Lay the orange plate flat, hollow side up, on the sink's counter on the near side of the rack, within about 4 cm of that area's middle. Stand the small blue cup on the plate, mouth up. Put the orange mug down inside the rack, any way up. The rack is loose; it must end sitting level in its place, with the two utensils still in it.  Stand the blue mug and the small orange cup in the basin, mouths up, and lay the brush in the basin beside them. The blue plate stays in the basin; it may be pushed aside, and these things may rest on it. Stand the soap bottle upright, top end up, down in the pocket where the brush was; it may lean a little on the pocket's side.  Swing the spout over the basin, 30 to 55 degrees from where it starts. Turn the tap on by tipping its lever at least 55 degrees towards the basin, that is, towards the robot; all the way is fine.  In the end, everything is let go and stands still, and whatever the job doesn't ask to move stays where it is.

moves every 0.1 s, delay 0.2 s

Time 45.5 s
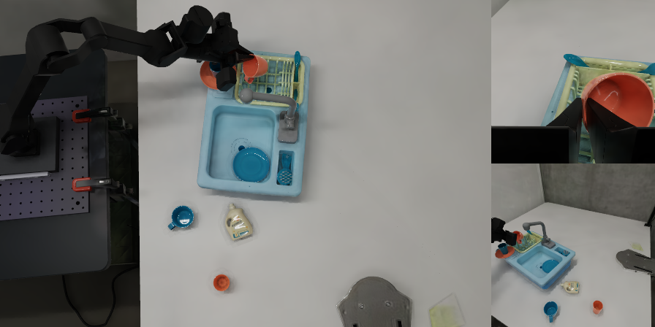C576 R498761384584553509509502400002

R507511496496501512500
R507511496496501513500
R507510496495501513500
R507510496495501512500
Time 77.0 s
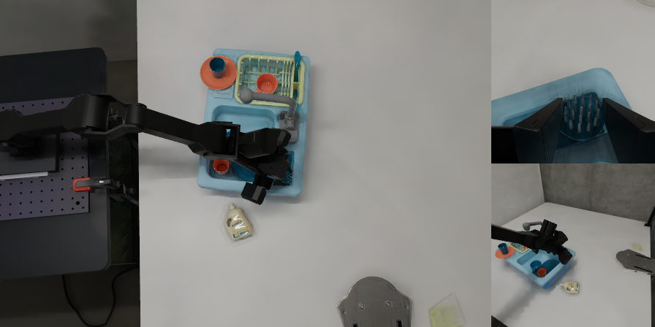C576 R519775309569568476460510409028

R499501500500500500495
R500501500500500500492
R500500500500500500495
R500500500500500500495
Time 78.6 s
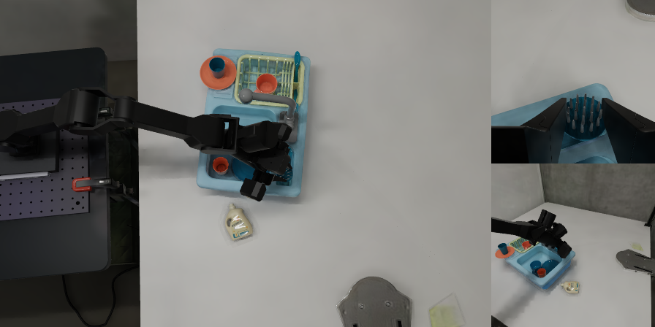C576 R518764309568570477459509409026

R493487501501500507500
R493488501501500507500
R496492502501500504500
R499497500
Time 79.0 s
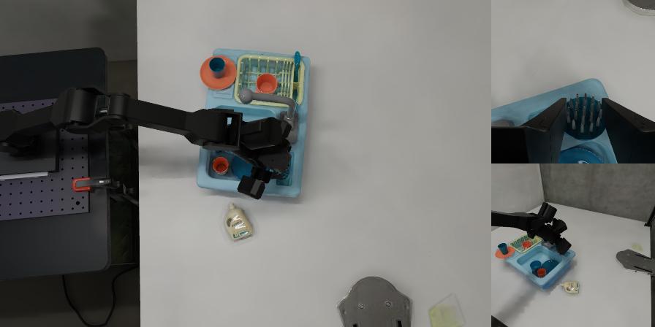C576 R515759309561576478459506409026

hold
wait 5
R497504502499497502500
R489515507499490508500
R480527513499482514500
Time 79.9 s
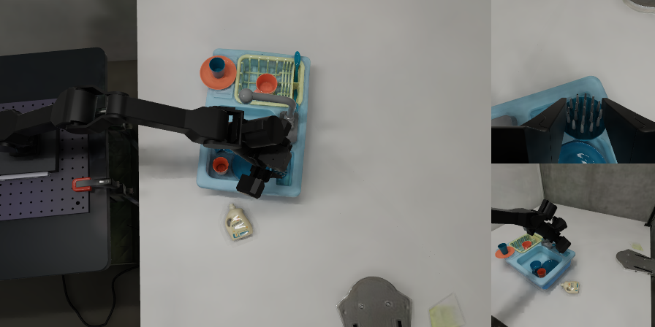C576 R515759309559577478459506409026

R474532517500477516500
R473530516501478514500
R480521512501485510500
R492507505501493504500
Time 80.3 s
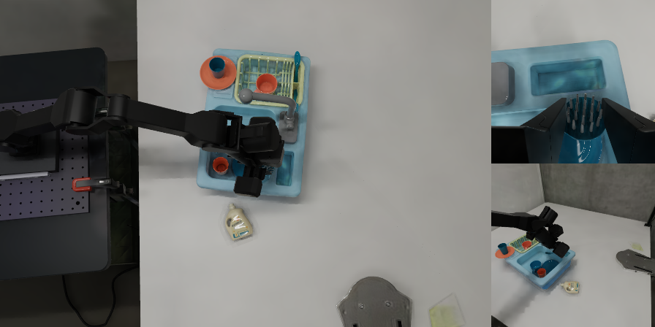C576 R505770315547588494486501401026

hold
hold
hold
hold
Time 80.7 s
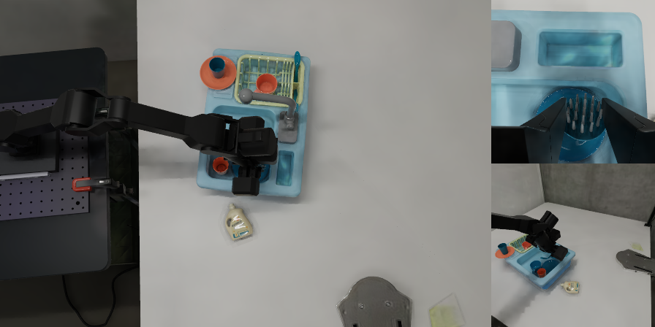C576 R503772317544590497491502400026

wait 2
R500505500500500503500
R500511500500500507500
R500513500500500508500
R500513500501500507500
R501512500501500504500
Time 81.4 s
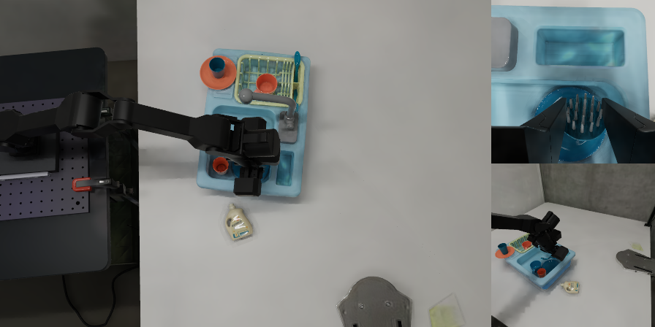C576 R503774316538592498491501400026

R500513500
R500512500
R500511500
R500510500
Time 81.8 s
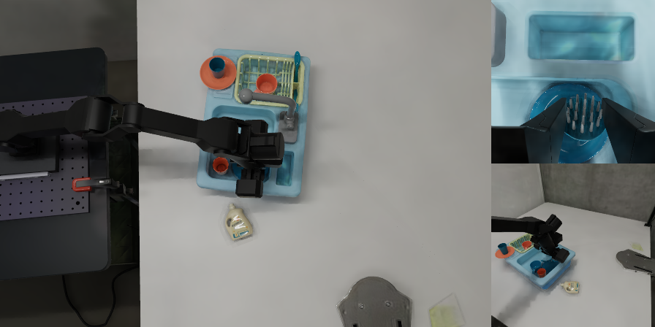C576 R503779317535594498491502400026

R500508500
R500506500
R500505500
R499504500500500500515
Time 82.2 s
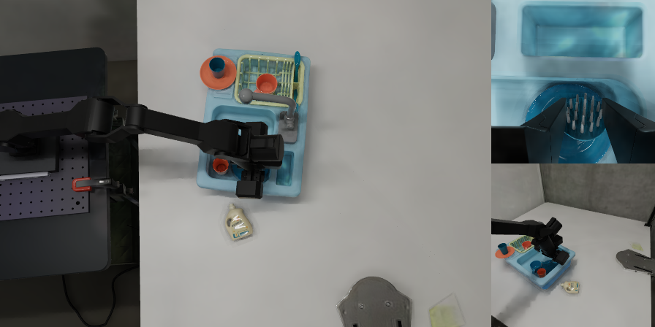C576 R503782316535594498491502400026

R499502500500500500515
R500501500500500500508
hold
hold
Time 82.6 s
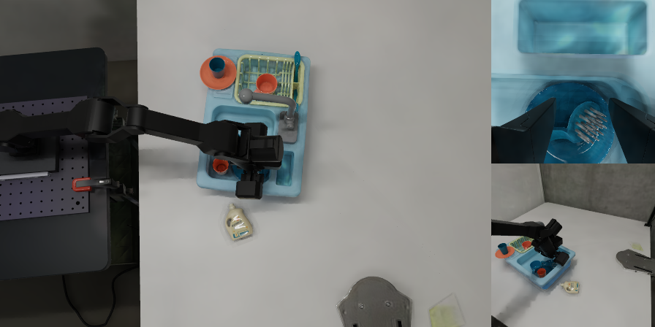C576 R503782317535594498491502400038

hold
hold
R498495500
R497489500
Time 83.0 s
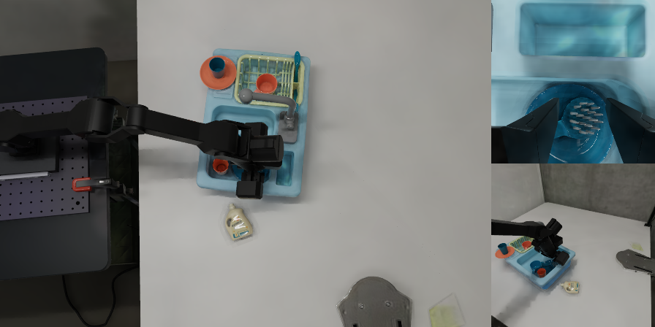C576 R503782317535594498491502400038

R496487500
R496486500
R496486499499500500495
R497486498499500500495
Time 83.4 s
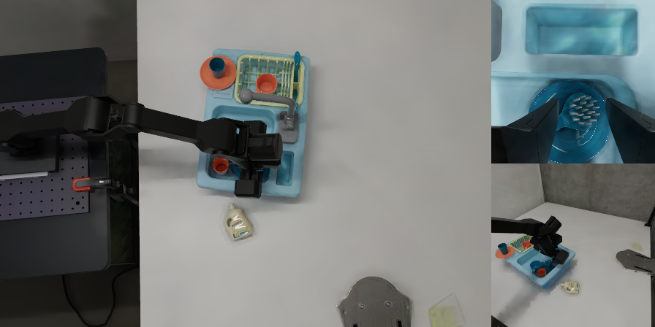C576 R502778317535594498491502400038

R498487496500500500492
R498487494500500500492
R498487493500500500492
R499487493500500500492
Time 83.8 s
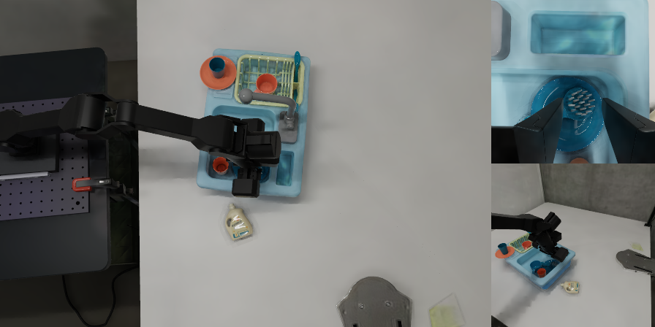C576 R501773315535594498491501400019

R500487493500500500492
R499488493500500500494
R499488492
R500487492500500500495
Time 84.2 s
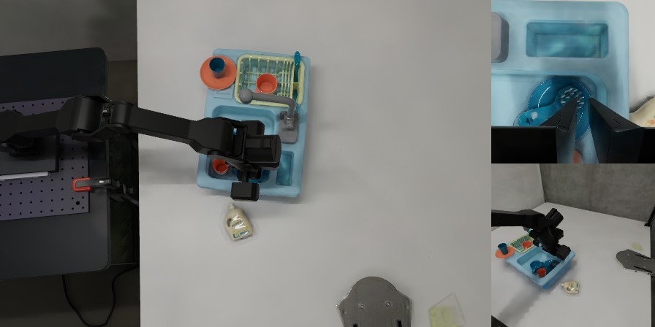C576 R501768313535594498491501400011

R500492495
R500497498
R500500500500500500506
R500500501500500500506
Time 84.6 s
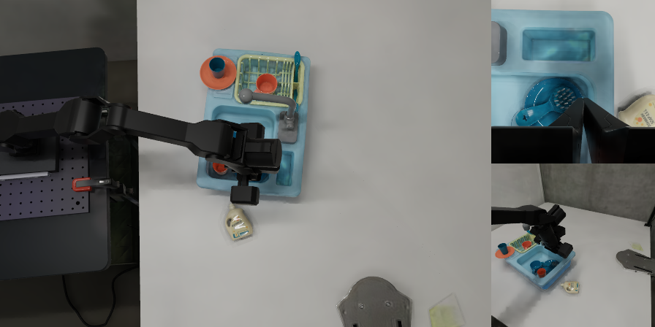C576 R501765310535594498490502400000

R500499500500500499506
R500500500500500500505
R500499500500500500505
R501499499499500500505
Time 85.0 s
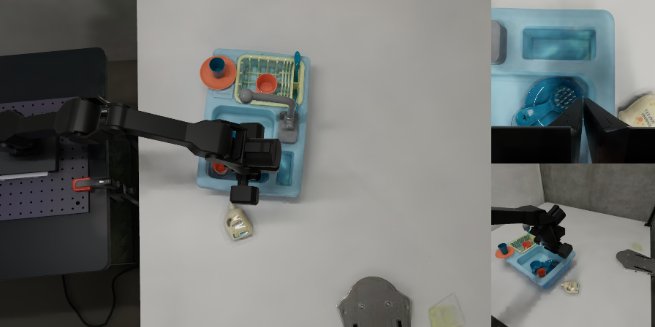C576 R501765310535594498491502400001

R500500500500500500505
R500499501500500499505
R498506493502505500505
R493518476509516502505
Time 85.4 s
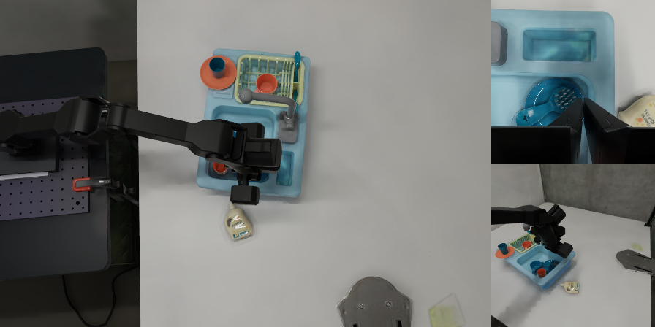C576 R500765310535594498491501400001

R485533457517528503505
R477545445522537504505
R473545446523539504505
R474537456521534504505
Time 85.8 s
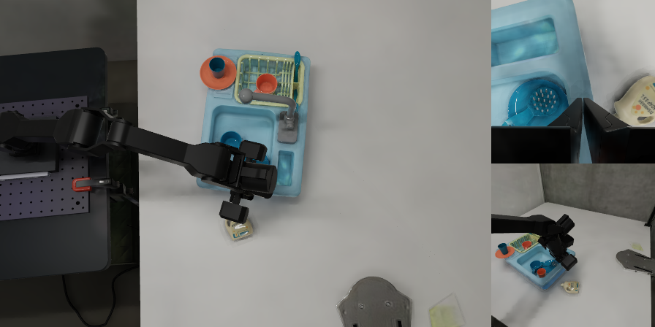C576 R495776296532595504458519411001

R481523471514522502505
R492509489505509501505
R499502500501502500505
R501499501500500500505
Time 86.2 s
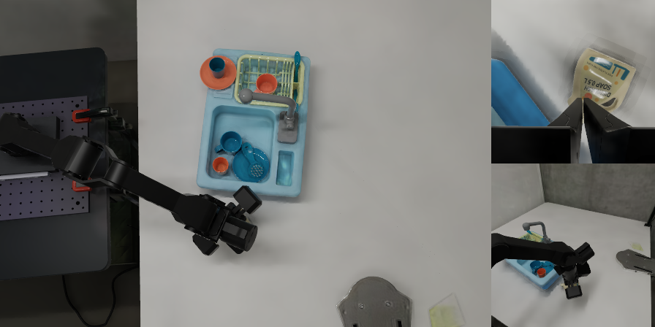C576 R487786283531594512430531436001

R500500500500500500505
R500500500500500500505
R500500500500500500505
R501499500500500500505
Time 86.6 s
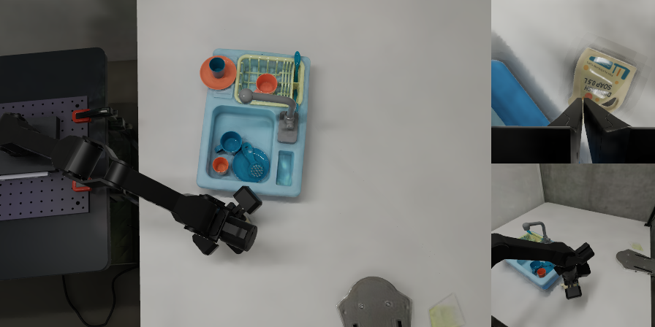C576 R487786284531594512430532436001

R500500500500500500505
R500501500500500500505
R500501500500500500505
R500500500500500500505
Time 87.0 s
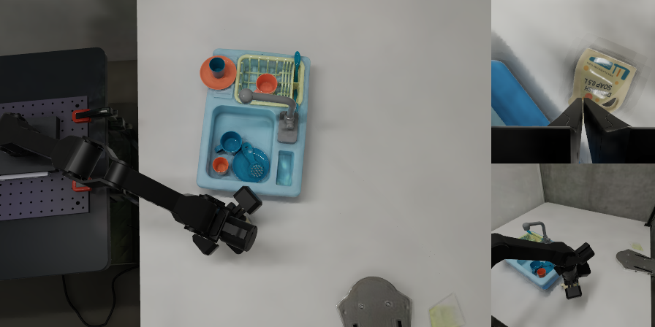C576 R487786284531594512430532436001

R500500500500500500505
R499506500500500500505
R498510501500500500505
R497514501500500500505
R498514501500500500505
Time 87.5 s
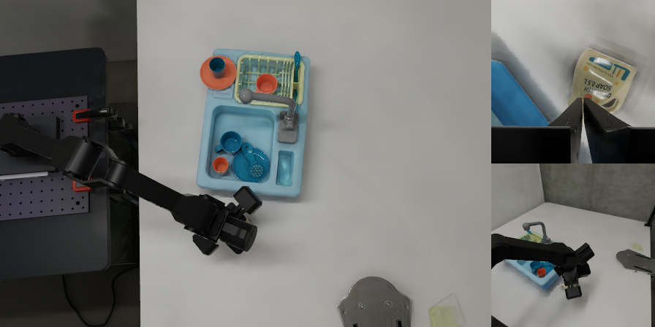C576 R487788284532594512430532436001

R499514500500500500505
R500513500500500500505
R501510500500500500505
R500508500500500500505
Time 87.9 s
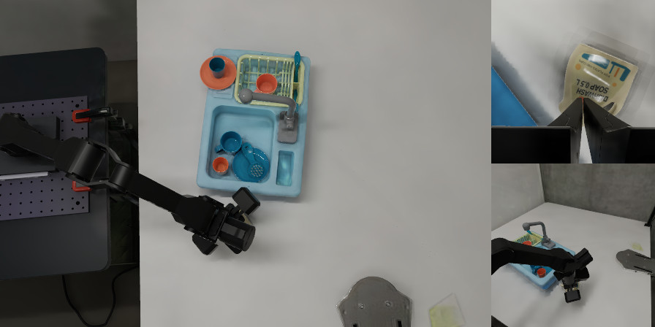C576 R486793284532594512430532436001

R500506500500500500505
R500504500500500500505
R498503495500500500505
R496502490500500500505
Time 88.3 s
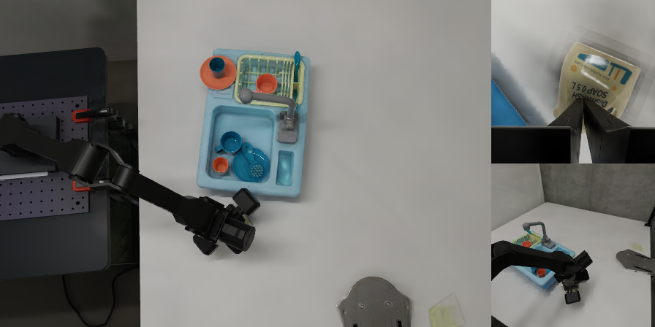C576 R486796284532594512430532436001

R495501487500500500505
R495501487500500501505
R495501487500500501505
R495501487500500500505
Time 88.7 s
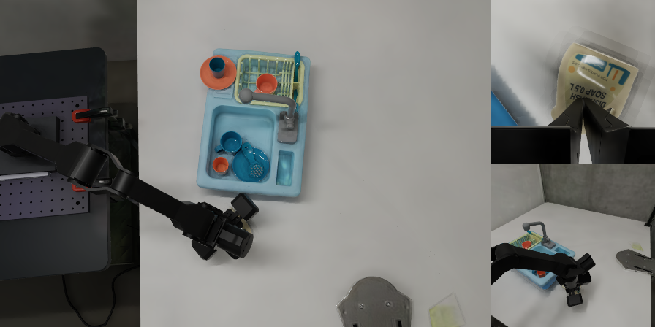C576 R485796280532594512430532436001

R494501487500500500505
R495501487500500500505
R496501487500499500505
R496500488500500500505
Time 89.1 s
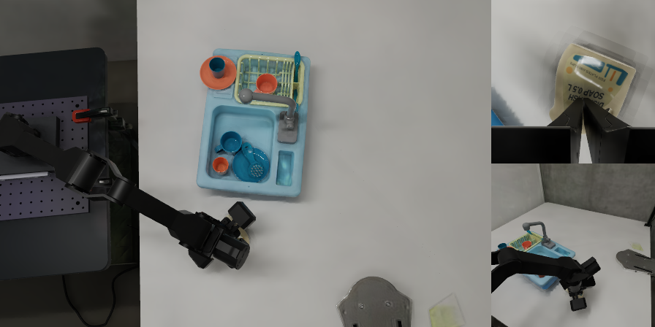C576 R483796274532594512430532437001

R495501488500500500505
R494501487500500500505
R495501487500500501505
R495501487500500501505
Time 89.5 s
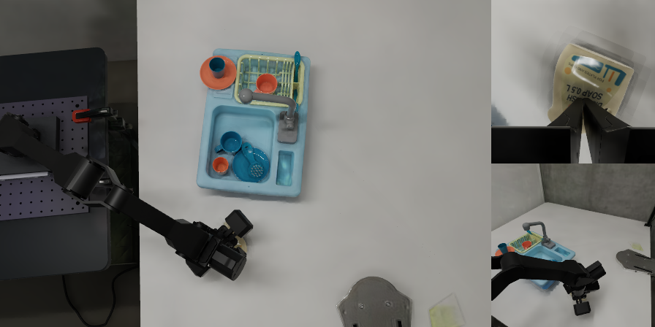C576 R481796270532594512430532436001

R495501488500500500505
R495501487499500500505
R494501487500500500505
R494500487500500500505
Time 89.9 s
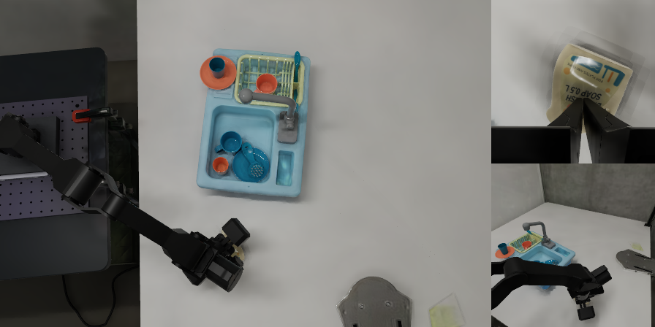C576 R480796265532594512430532436001

R495501487500500500505
R496501488500500501505
R497500493500499501505
R497500493500499500505
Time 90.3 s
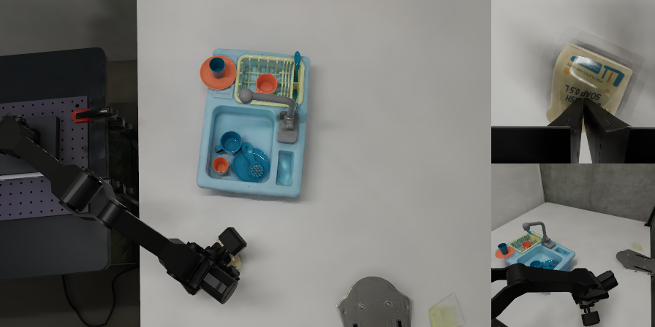C576 R478796259532594512430532437001

R497501491500500500505
R497501492500500500505
R498496496500500500505
R499491499500500500505
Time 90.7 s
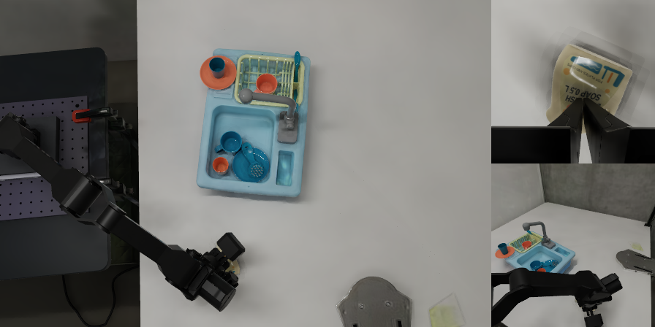C576 R477796256531594512430532436001

R499489501500500500505
R500487501500500500505
R499488501497500496540
R498489501495500493540
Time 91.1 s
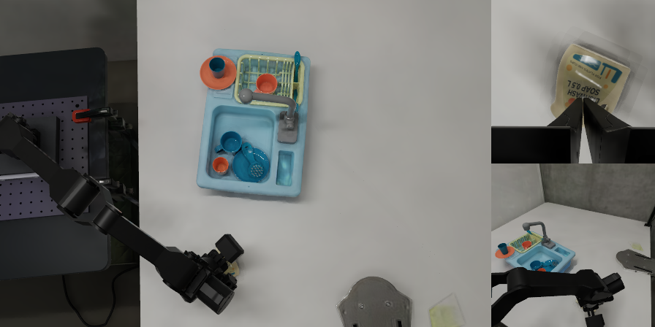C576 R476793256531594512430532436001

R497490501493500489540
R497490502492500487540
R498494502495500491527
R499498500498500497509
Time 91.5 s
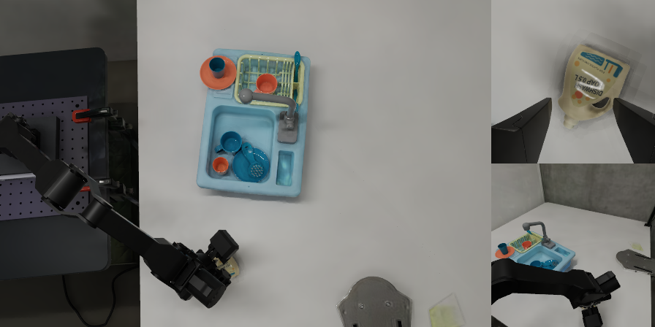C576 R475788257544590504434535433069

hold
hold
hold
R499501501500501501500
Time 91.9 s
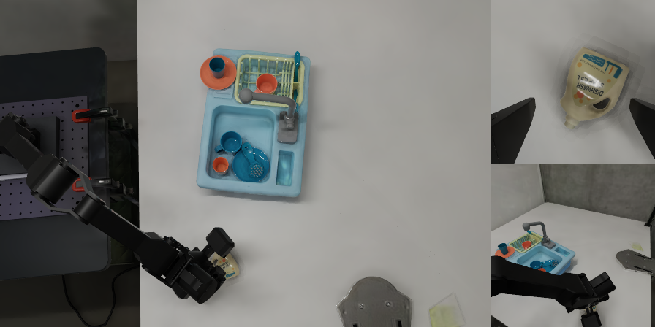C576 R475788257546589503435536433078

R500503502498504504500
R500507504495508507500
R499509506493512509500
R498509507491514510500
R498507507488516511500
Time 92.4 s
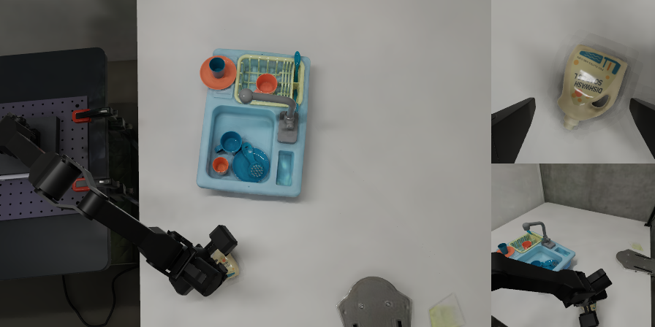C576 R475790258538592494427526437078

R498504507486517509500
R497502507485517507500
R497499506485515505500
R498496505486513504500
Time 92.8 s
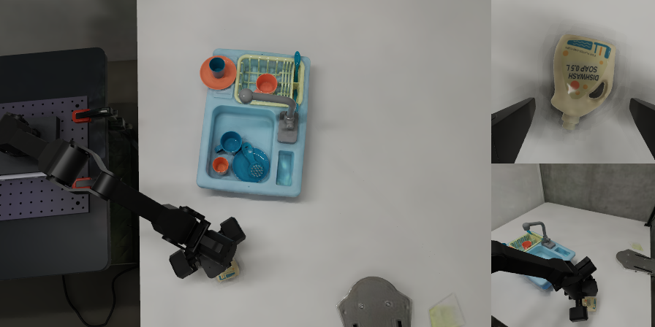C576 R474792262522593470412505452078

R498495504489510502500
R499497503493506501500
R499499501498502500500
hold
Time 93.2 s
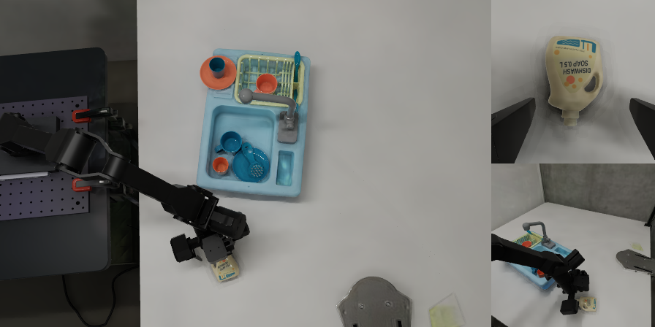C576 R473791263513587453407495465078

hold
hold
hold
hold
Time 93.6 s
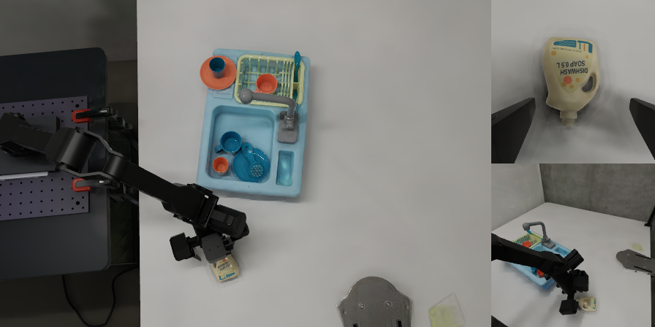C576 R473790263513587453406495465078

hold
R502504500498502496500
R505509499496503492500
R506512499496502492500
R505512497497502494500
R504511496498501497500
R502511494
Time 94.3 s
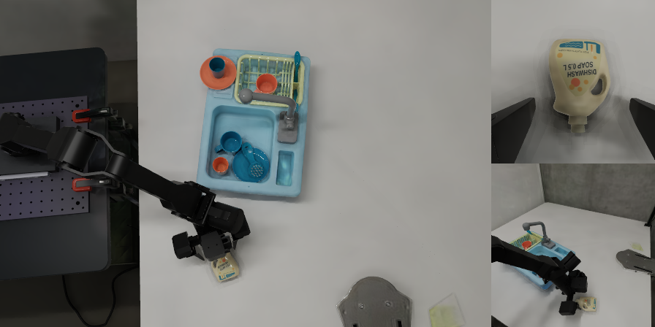C576 R475794263520583448405503467078

R502510494
R502509494
R502507495
R502507496
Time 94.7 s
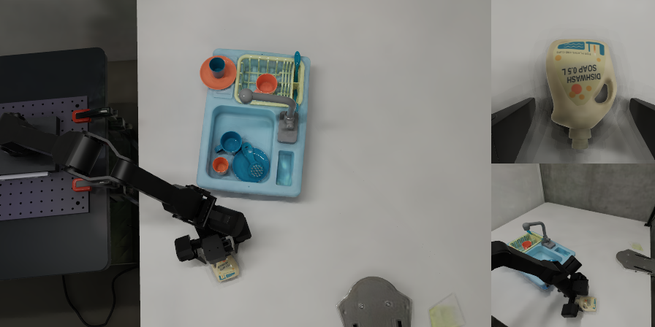C576 R476798260520582447405503468078

R502506497
R502504498
R501502499500500500495
R500501501500500500495
